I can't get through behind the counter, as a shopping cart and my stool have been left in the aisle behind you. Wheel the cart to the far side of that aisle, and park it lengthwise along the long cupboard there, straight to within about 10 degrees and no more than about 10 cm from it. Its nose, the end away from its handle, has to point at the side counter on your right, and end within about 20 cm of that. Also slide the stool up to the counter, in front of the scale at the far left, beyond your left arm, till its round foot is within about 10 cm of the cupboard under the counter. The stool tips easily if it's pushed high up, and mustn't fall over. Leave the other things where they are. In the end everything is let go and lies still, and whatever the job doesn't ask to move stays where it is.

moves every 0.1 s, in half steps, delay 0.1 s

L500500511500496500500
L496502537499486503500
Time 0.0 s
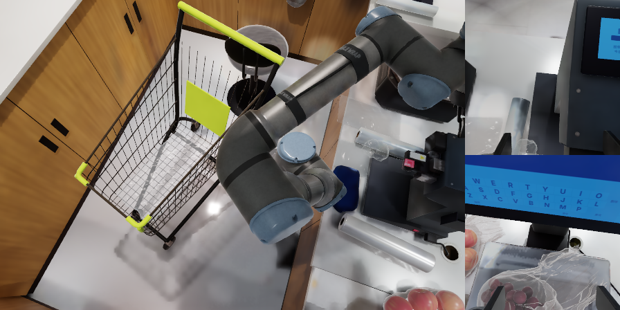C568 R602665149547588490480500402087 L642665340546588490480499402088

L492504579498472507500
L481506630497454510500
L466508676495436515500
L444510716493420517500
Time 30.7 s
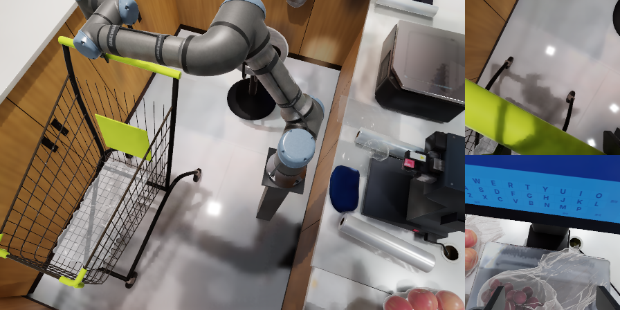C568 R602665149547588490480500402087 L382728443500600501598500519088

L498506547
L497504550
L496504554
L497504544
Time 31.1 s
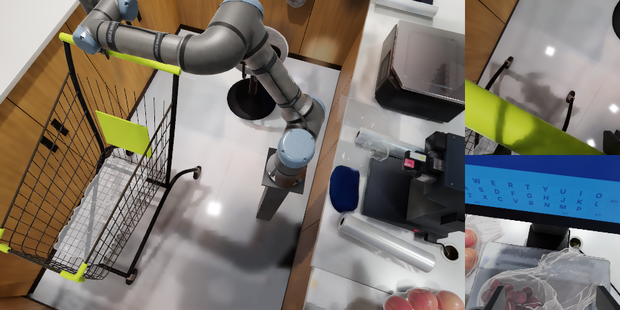C568 R602665149547588490480500402087 L382728447501600501598499519088

L496506529
L495506515
L490508502
L487510492
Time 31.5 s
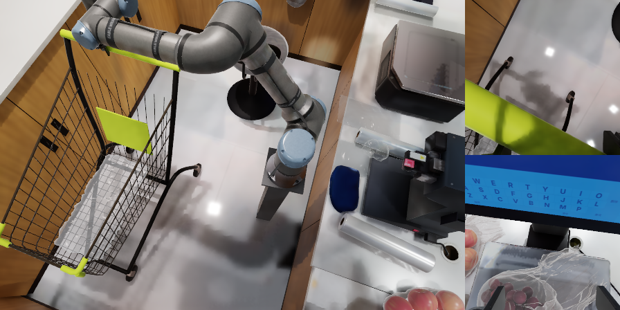C568 R602665149547588490480500402087 L381728451501600501598499519088

L479510482
L473510473
L466510465
L465508462
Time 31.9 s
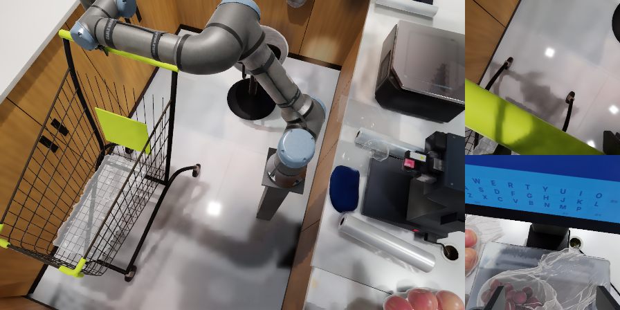C568 R602665149547588490480500402087 L380728451501600501598499519088

L464510460
L464508460
L464508458
L462506459
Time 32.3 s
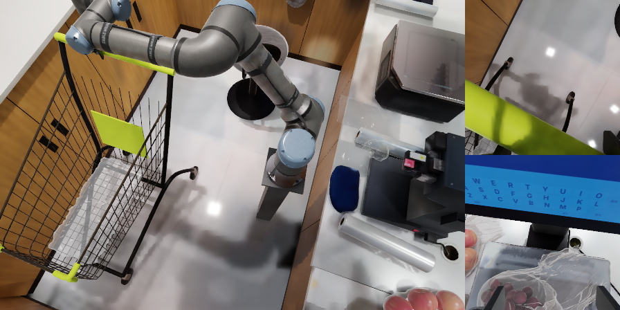C568 R602665149547588490480500402087 L376728446501600501598499519088

L462506459
L462504459
L462506459
L462508459
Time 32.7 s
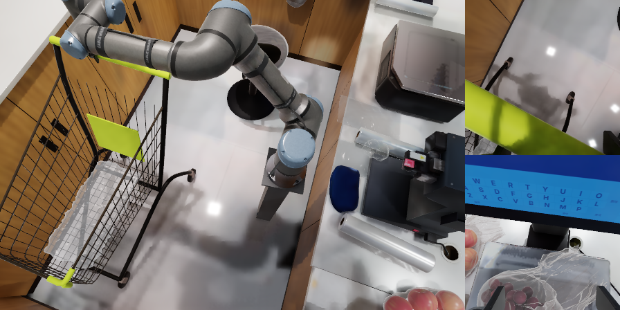C568 R602665149547588490480500402087 L371728442501600501598499519088

L462508459
L464506458
L464506458
L464506460
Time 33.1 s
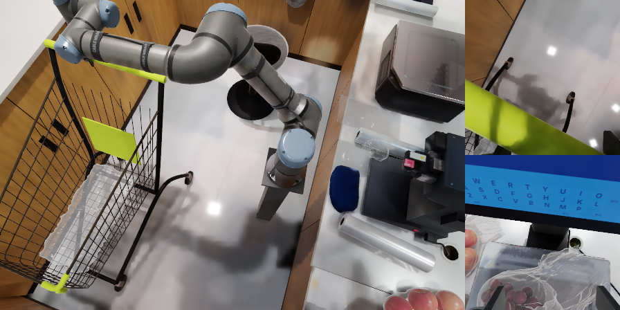C568 R602665149547588490480500402087 L367728437501600501598499519088

L465506462
L468508465
L471508468
L472510470
